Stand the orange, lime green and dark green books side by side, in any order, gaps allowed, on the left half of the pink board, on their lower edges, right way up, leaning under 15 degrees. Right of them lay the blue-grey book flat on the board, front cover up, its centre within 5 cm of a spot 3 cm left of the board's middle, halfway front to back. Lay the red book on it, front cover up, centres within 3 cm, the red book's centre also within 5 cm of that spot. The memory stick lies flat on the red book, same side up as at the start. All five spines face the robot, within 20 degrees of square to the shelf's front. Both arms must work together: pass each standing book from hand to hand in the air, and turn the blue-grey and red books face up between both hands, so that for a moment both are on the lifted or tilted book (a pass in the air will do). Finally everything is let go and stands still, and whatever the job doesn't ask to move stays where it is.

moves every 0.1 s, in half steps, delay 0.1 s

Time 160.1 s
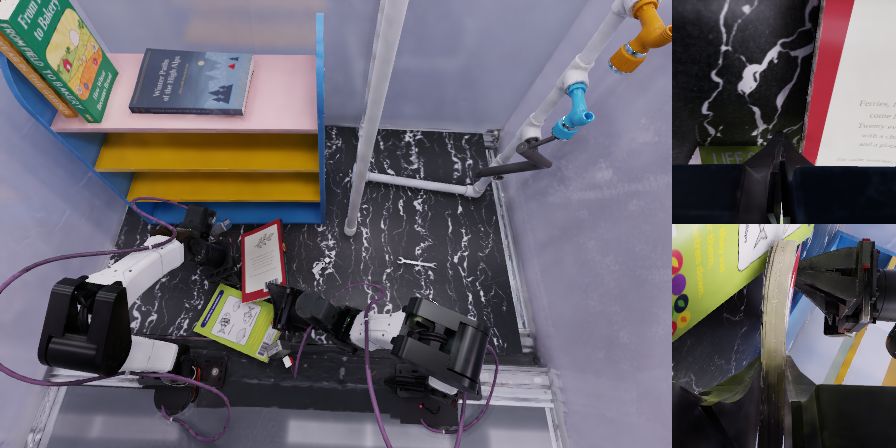C564 R462711306416546529452412498014 L441723316538592508590461521000

R500388510509496514490 L474424497502502504500
R492402510511496516490 L478446497502504504500
R487430515511498514490 L483480485496504506500
R485448515508498510490 L485496481494504506500
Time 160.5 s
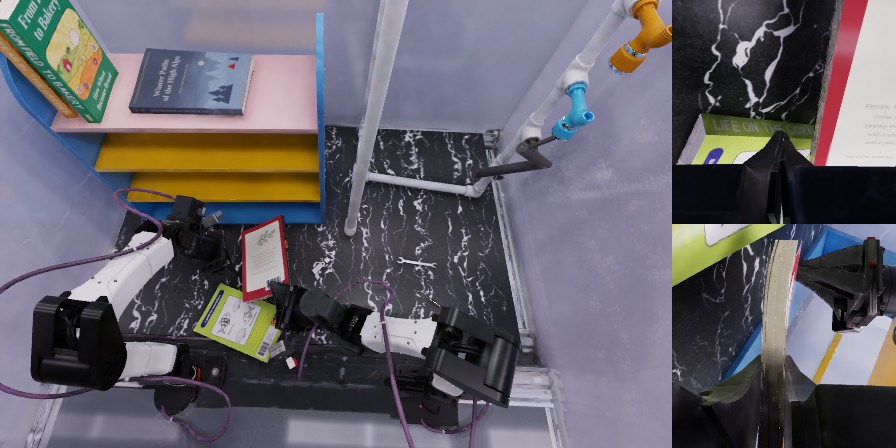C564 R464704305415545528452412498014 L439714318539592511589460521000

R483446515509498512490 L485496489496504506500
R481440517511498514490 L486496493498504506500
R479438515511498516490 L488496495500502506500
R482446511511496514490 L490494500
